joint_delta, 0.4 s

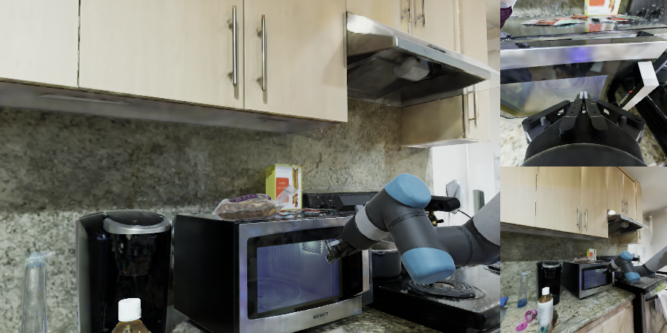R joints -226 -78 119 -185 -82 -6, 567 -341 195, 66 -48 -58, -59 -81 0, 1. Camera 332 536 373, 47 -88 6, -88 -47 -1

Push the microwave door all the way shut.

R498507490504507495499
